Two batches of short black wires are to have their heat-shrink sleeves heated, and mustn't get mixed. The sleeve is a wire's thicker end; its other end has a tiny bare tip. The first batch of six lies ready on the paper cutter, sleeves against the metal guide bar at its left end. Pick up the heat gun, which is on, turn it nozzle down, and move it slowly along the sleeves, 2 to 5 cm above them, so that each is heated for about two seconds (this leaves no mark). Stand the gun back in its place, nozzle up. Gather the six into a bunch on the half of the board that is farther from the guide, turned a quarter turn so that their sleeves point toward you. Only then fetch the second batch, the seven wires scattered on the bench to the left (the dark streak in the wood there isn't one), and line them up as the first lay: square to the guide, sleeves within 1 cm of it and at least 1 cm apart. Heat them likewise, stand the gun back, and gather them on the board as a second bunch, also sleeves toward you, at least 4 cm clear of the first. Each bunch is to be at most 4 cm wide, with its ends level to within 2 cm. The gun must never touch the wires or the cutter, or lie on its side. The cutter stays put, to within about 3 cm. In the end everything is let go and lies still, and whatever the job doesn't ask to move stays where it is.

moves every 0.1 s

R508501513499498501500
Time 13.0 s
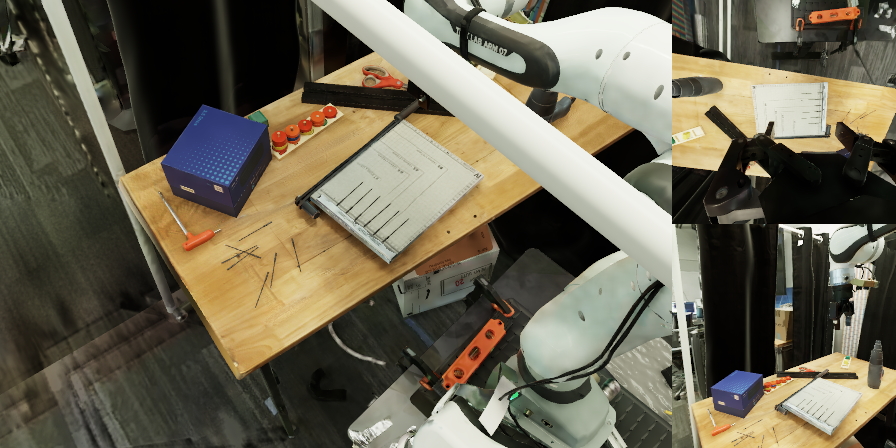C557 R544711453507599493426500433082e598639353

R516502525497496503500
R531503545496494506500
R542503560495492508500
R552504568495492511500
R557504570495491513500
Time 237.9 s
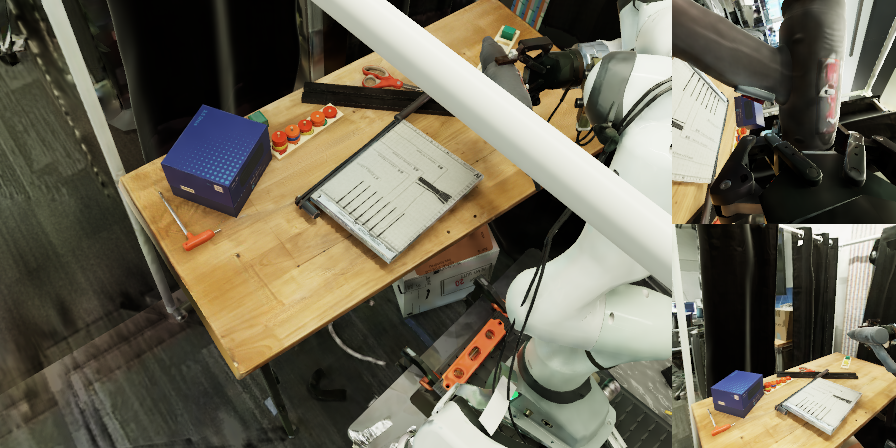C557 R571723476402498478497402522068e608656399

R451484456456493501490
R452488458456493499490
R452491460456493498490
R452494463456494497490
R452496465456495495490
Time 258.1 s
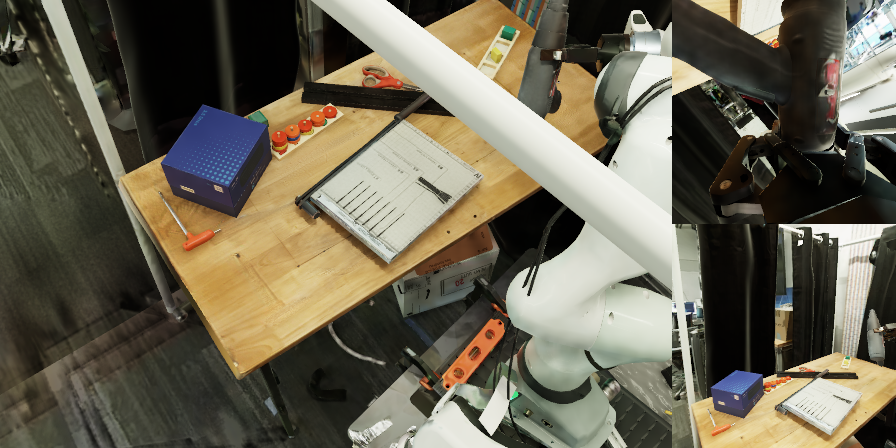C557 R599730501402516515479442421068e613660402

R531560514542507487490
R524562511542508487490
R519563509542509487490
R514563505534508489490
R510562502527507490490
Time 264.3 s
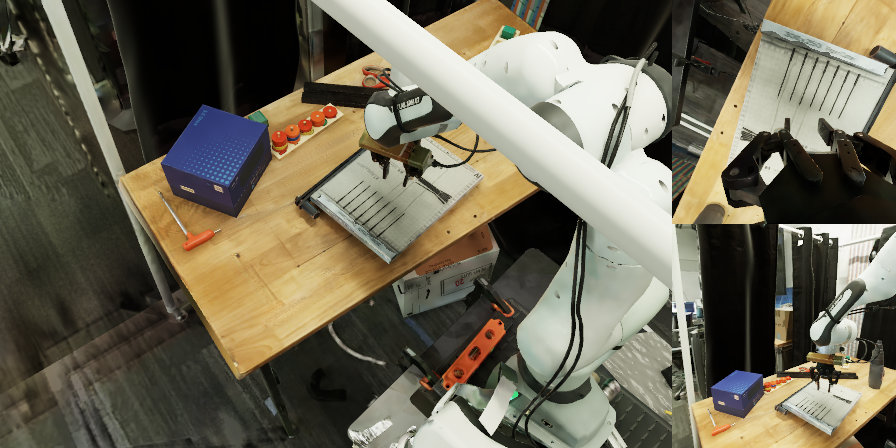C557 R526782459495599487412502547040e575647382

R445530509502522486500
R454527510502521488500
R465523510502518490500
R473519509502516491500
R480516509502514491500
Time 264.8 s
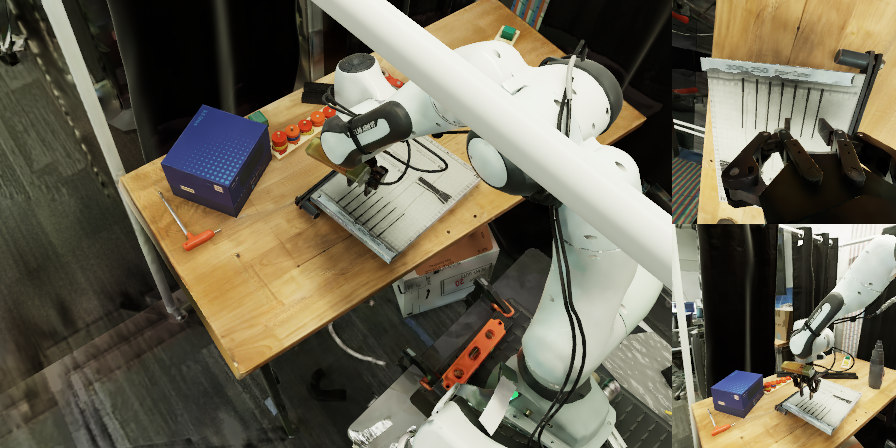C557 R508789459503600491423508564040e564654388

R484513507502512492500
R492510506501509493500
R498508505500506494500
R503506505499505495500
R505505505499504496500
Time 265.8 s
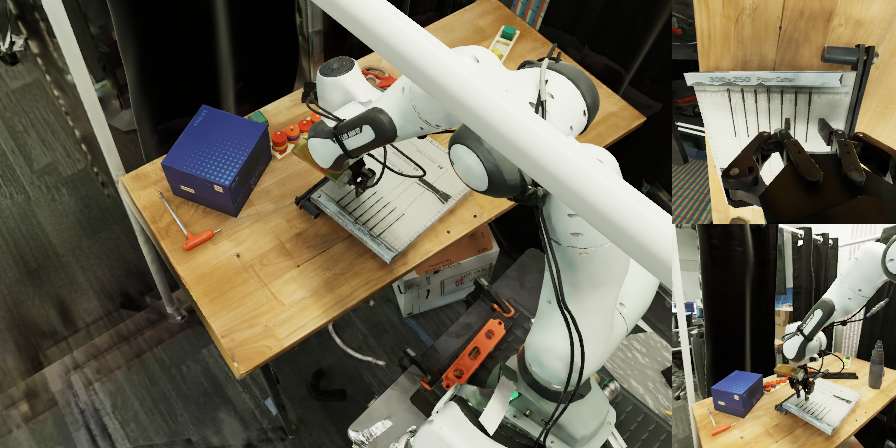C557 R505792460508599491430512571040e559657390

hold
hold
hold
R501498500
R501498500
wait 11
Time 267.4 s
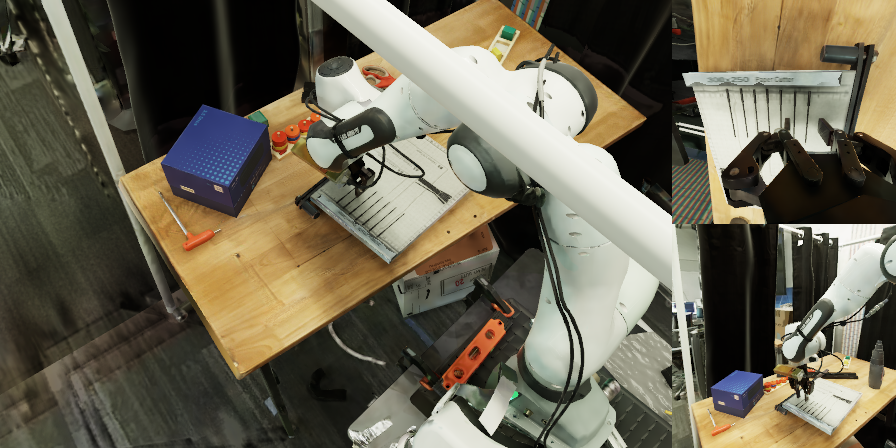C557 R505792461508599491431512571040e558658390

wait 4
R501503499
R502506498
R502508499
R501509499
R500508501
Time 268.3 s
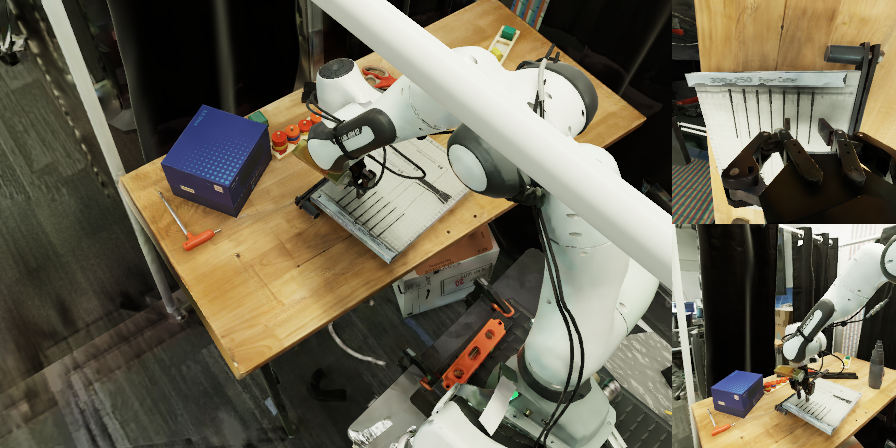C557 R506793460509599490431513571040e558658390

R499508502
R498508503
R498509503
R498510504
R497510504
R497511504
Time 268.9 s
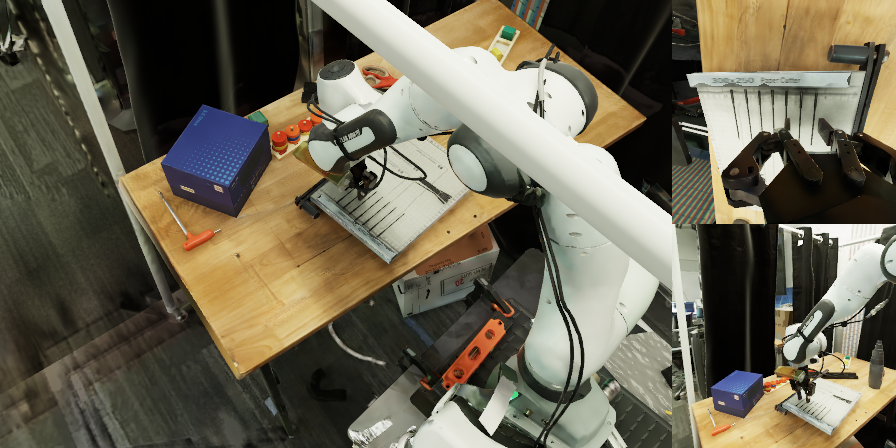C557 R506793459509599490431514571040e558658390

R497511505
R496512505
R496512506
R496513506
R496513506
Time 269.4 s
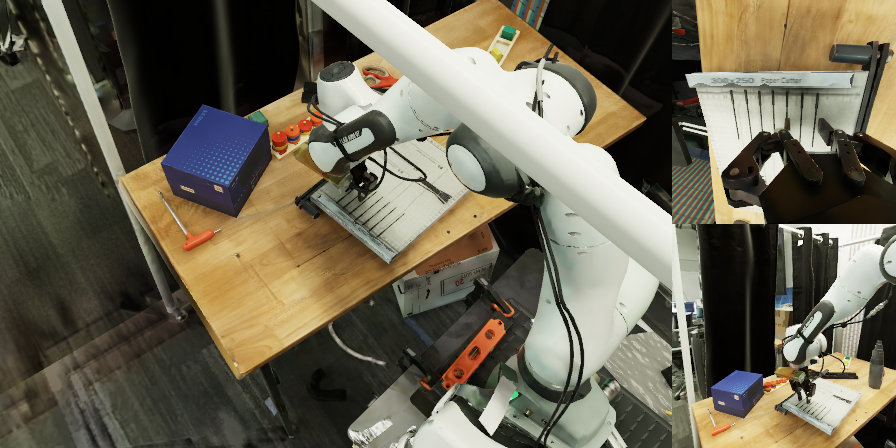C557 R507794459510599489431514571040e558658390

R495513506
R495512506
R495511506
R495510506
R500500500500500500500
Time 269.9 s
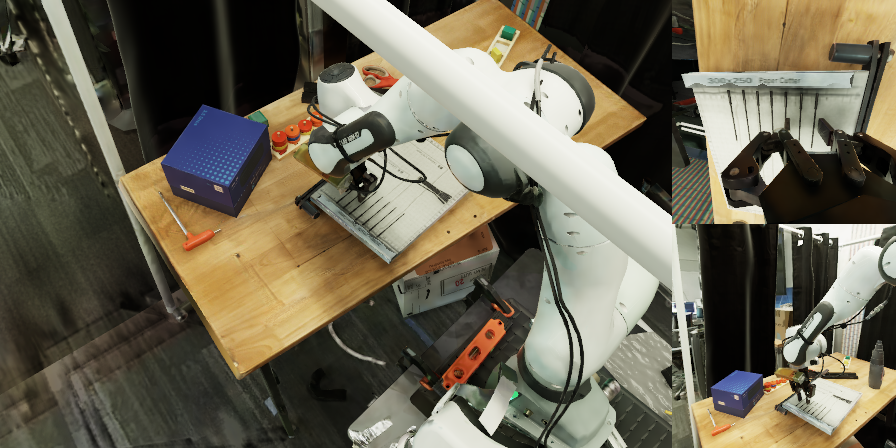C557 R506795459509599490431514571040e558658390

R500500500
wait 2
R502501499500500500500
R505503498501499500500
R508503495
R510504493
R513504490
R516503487
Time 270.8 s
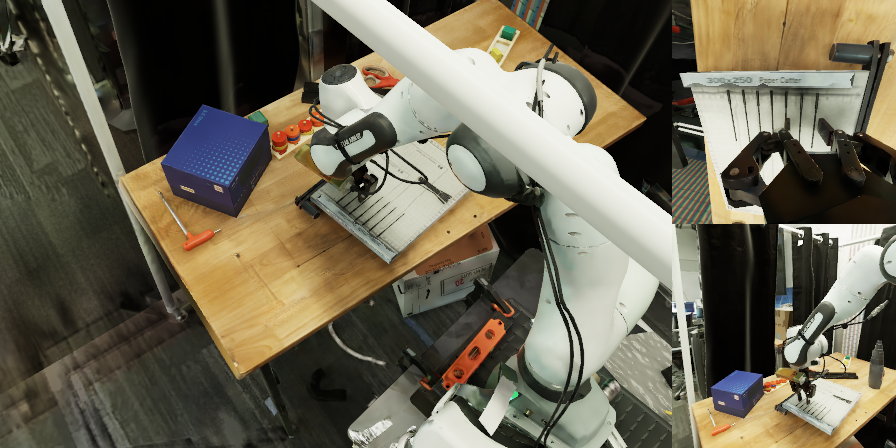C557 R507795459509599491430512571040e558658390

R518503485
R519503484
R519503484
R519503484
R519502484
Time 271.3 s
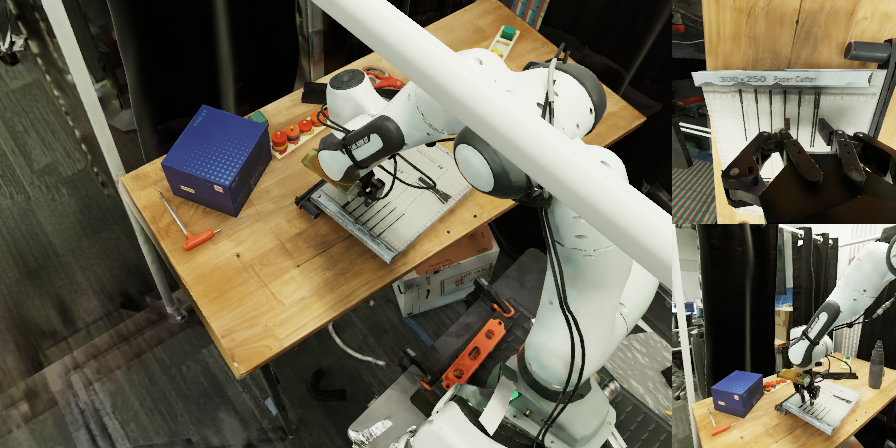C557 R511795456509599491430512571040e560655388

R519502484
R519504484
R519502485
R518502485
R519503484
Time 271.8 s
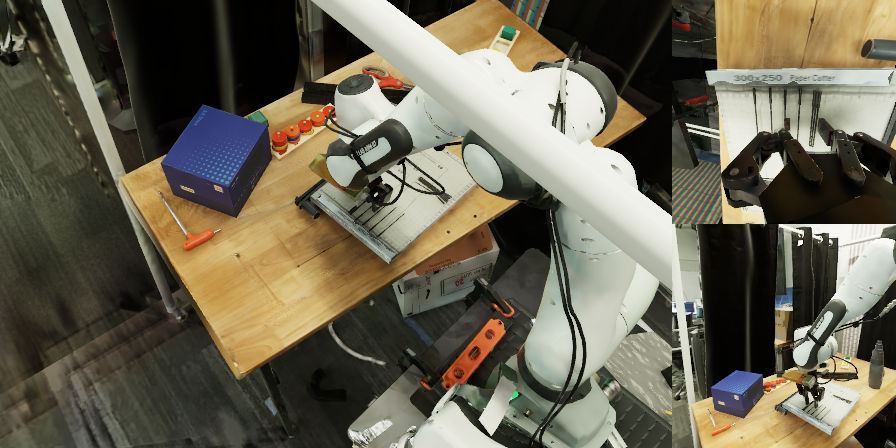C557 R514795452509599491430512571040e562653386

R518502484
R518501484
R518502484
R518500485
R518502485
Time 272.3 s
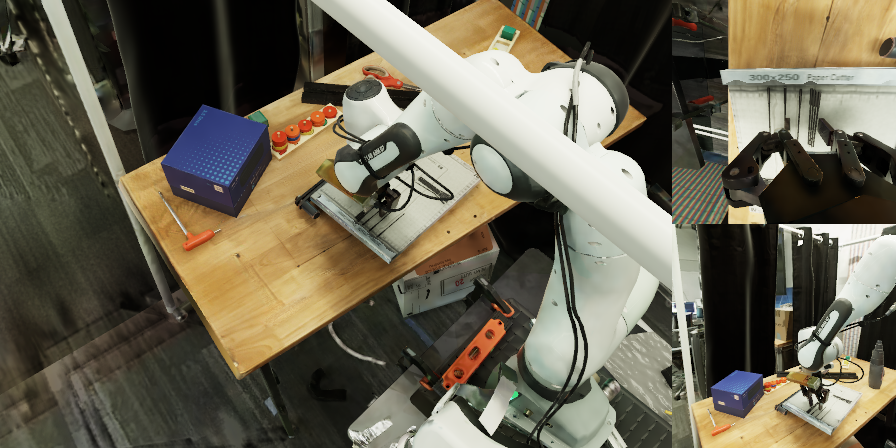C557 R518795449509599491430513571040e565651384

R518503485
R518505485
R518507485
R519506484
R519504484
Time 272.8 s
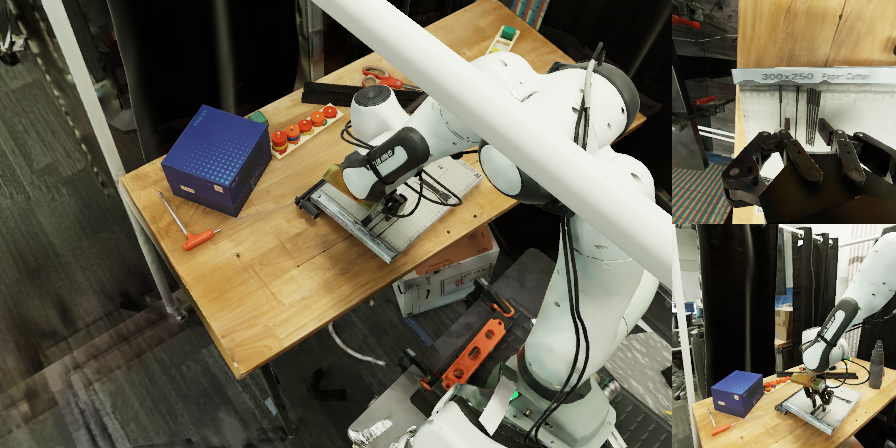C557 R521795446508599492430512571040e567650382

R520504483
R520502483
R517501486e508494492
R518502485501500501500
R517502486503500502500
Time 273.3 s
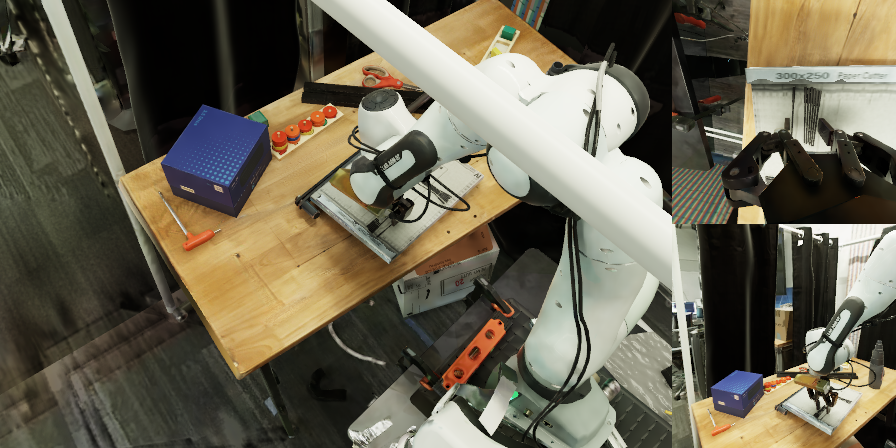C557 R525795443508599492430511571040e569648380

R513504488503500502500
R513503488503500503500
R513505488504500504500
R513504488505500505500
R513505488505500505500
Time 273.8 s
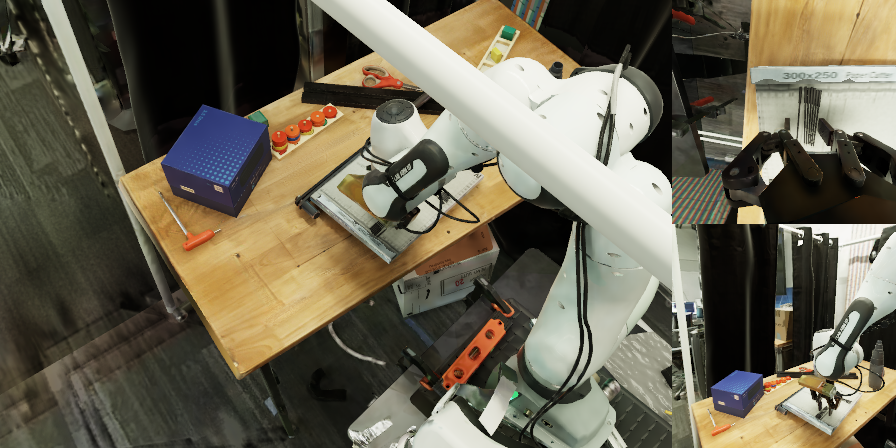C557 R526796442502600498430503571040e571647378

R513504488503500503500
R511505489
R510504491
R509502493
R500500500
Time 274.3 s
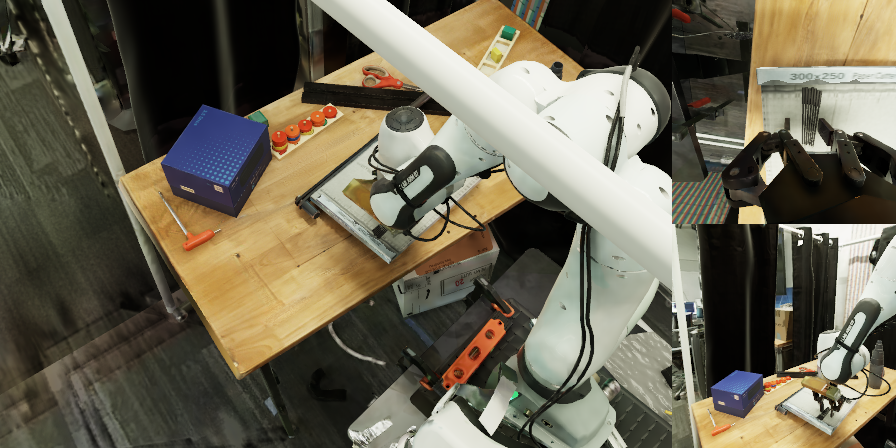C557 R527796441500600501430499571040e573646377

hold
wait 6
R500500500500500500492
R500501500500500500492
R500501500500500500486
R501501499499500500492
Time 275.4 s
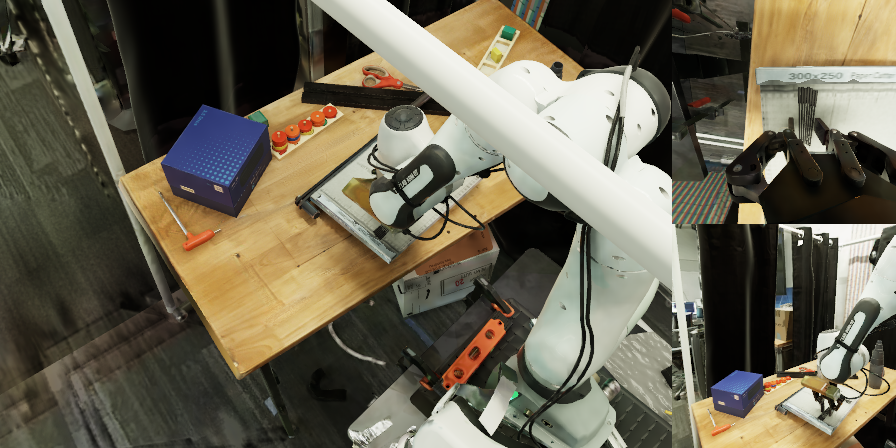C557 R527796441500600501430499571030e573646377

R501501499499500500486
R501501498499500500493
R501501498499500500494
R501501497
R501501498
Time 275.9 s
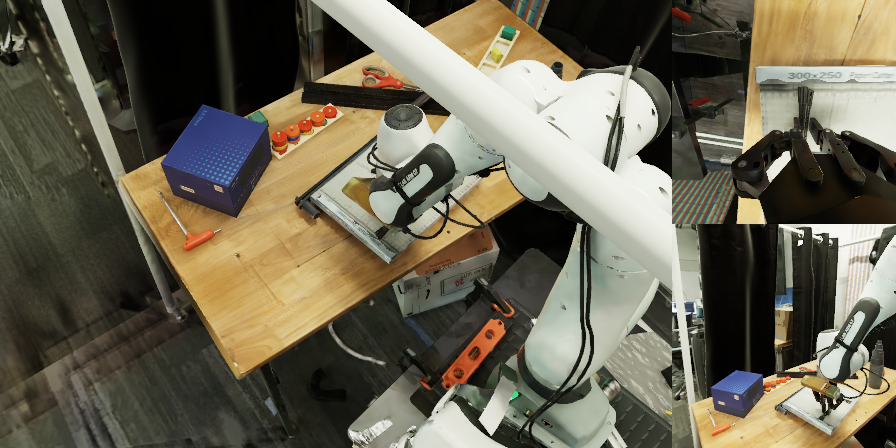C557 R527796441500600501429500571016e573646377

R501501498
R501501498
R501501498
R501501498
R501501498
R500502499500493500500
R500502501500485500500
R499502502500480500500
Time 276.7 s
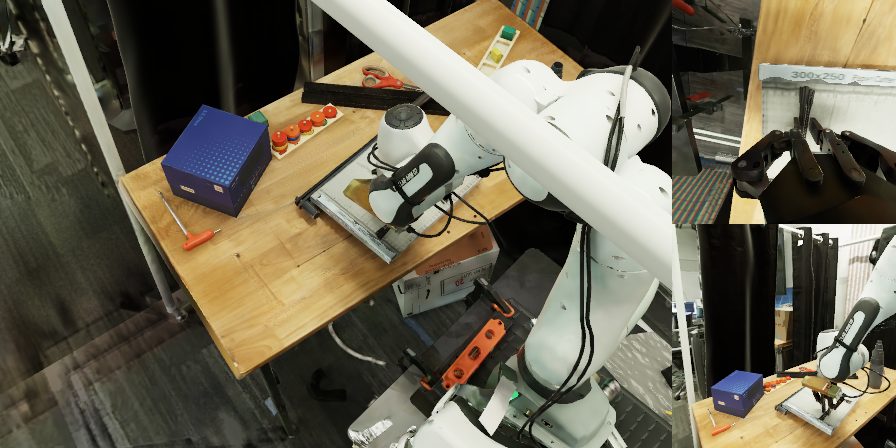C557 R527796441500600500423500564016e573646377

R498502504500477500500
R496501505500476500500
R495502506500475500500
R493503506500475500500
R492505506500474500500
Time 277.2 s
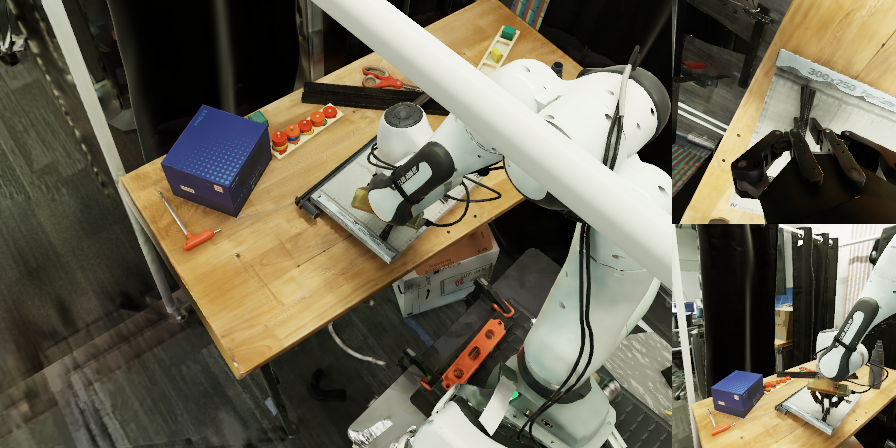C557 R527796442500600500409500541016e573646377

R491507505500474501500
R490506505500474501500
R490508504500474501500
R489509504500474500500
R488508503501472500500e494506510
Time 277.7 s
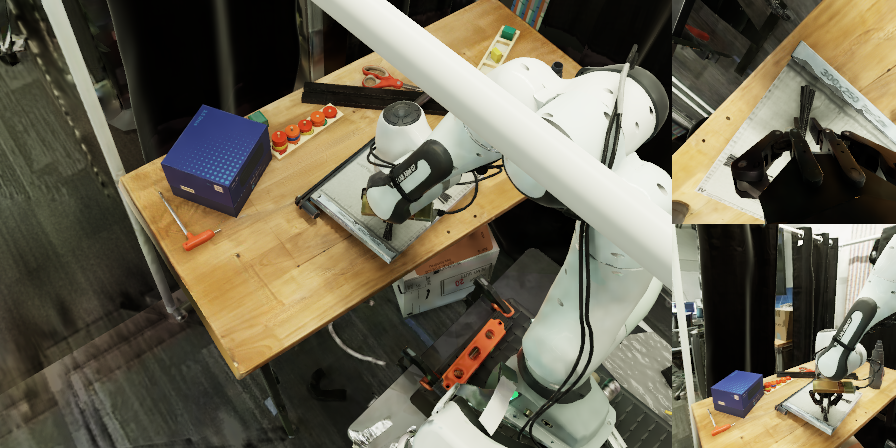C557 R526796443500600499401500514015e573646378

R487506503501469501500
R484507502501460501500e495505510
R481507502501455501500e495506511
R482506502501461501500e496505511
R482506502501455501500e496505512
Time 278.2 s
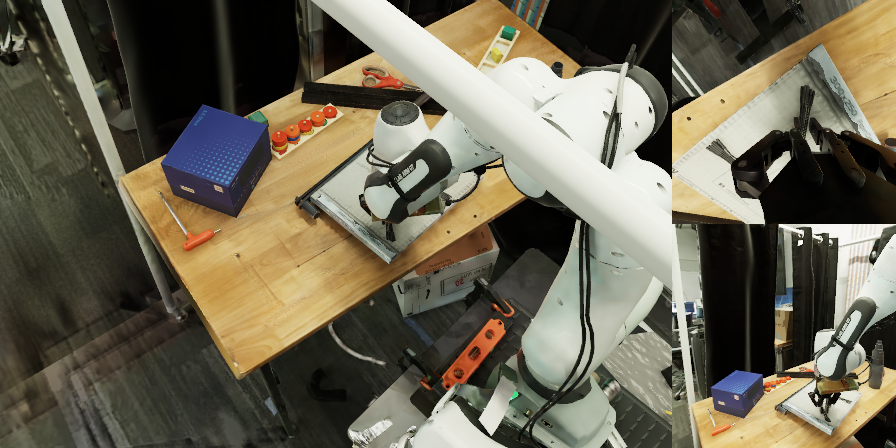C557 R525795442500600499401500488015e572646378

R485508503501460501500e496506512
R486509504502455501500e497506514
R491511506502460501500
R495511508502458501500e499506515
R498512511502454501500e500507518
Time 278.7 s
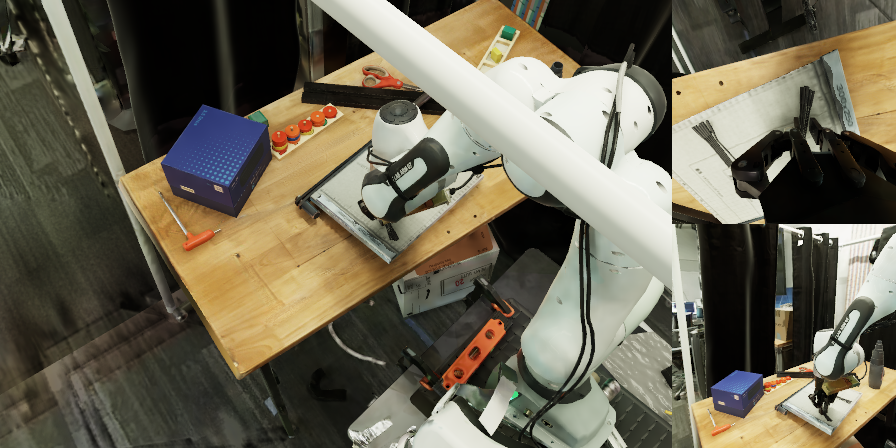C557 R524795442500600498407499464015e572647379

R501511514502450501500e503507518
R504511517503452501500e503507520
R507510520503465501500
R506511517502481501500
R506512516502491501500
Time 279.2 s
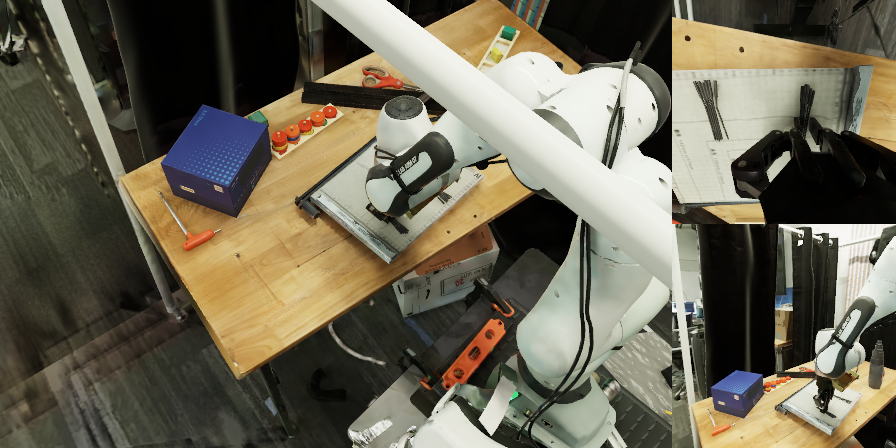C557 R526796445500600498428498431015e574647381

R505513515502495500500
R506515515502497500500
R507517515502498500500
R508515516e497508517
R510512518
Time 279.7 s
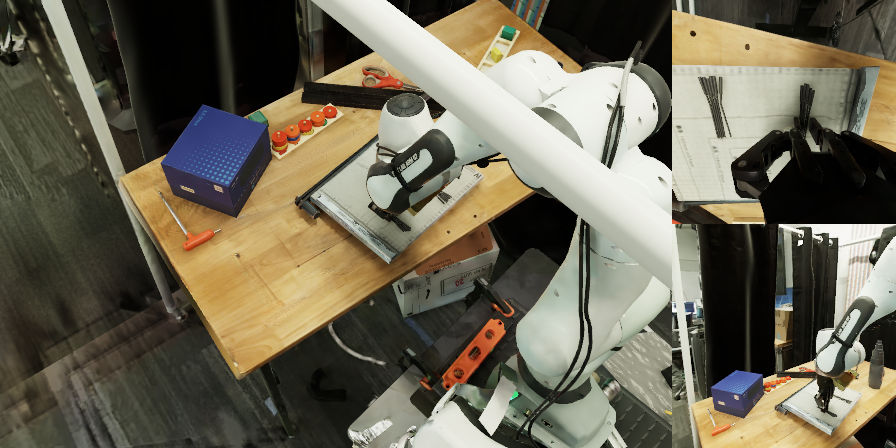C557 R526796446500600498429498429015e574647381

R510511519e499507515
R509511518
R506513514e499506514
R505513514503499501500e499506514
R505512514503499501500
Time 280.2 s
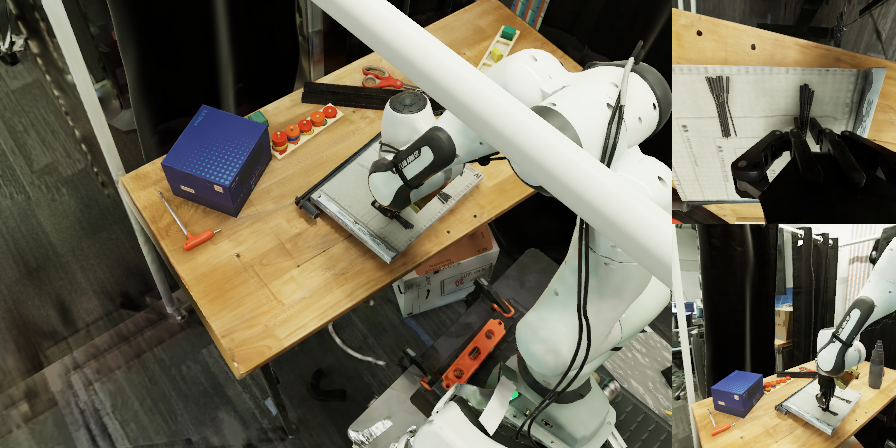C557 R528796448500600498430498429015e575647382

R500500500500500500500
R500500500
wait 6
R500498500
R500497500
R500497500
R500497500
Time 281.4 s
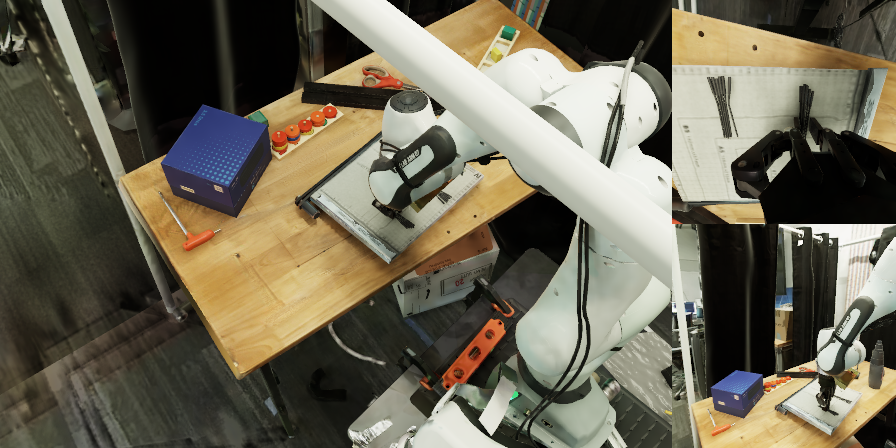C557 R528796448500600497430498429015e575647382

R500496501500500500517
R499496501501500500517
R499496501501500501514
R498495502
R498489502
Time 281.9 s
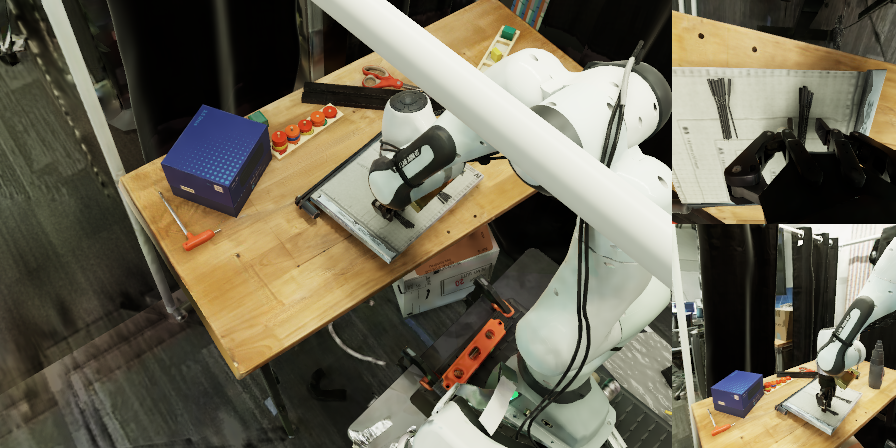C557 R528796447501600496430498429033e575647381

R498484502
R499463502501500501510
R499443501501500500510
R500427500501500500536
R500419500501500501528
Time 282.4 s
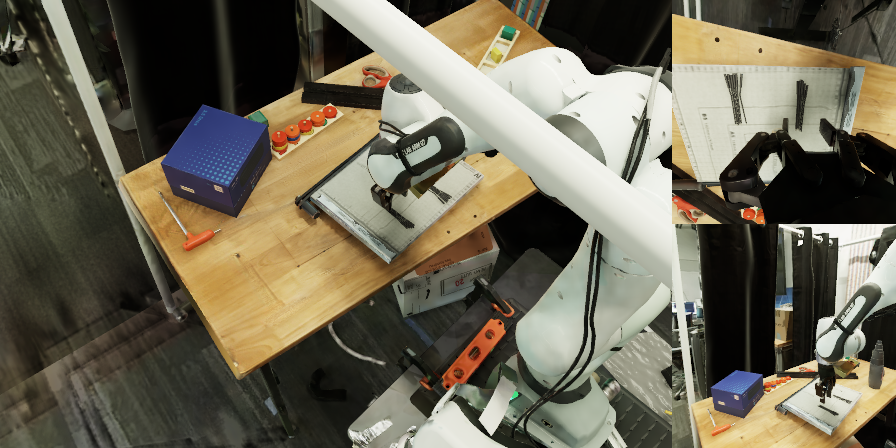C557 R528785448501600496430498429044e578644375

R501417498501500501537
R501419497501500501528
R501444497501500501519
R501468497501500500510
R501488498
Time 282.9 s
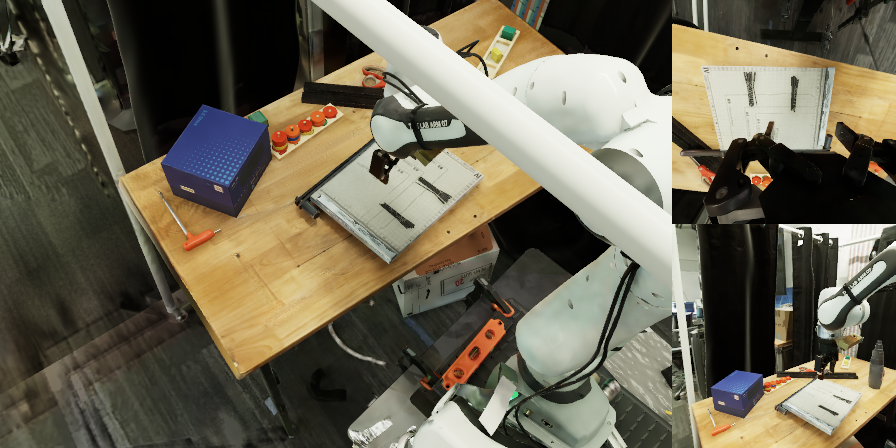C557 R528759448500600498430498429082e588640360

hold
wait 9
R501500502
R501500502
R501500502
hold
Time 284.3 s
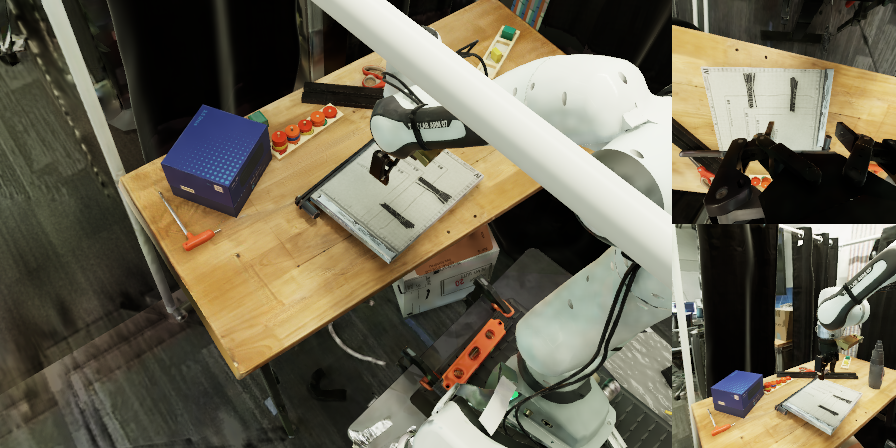C557 R528759447500600497430498429082e588640359

done
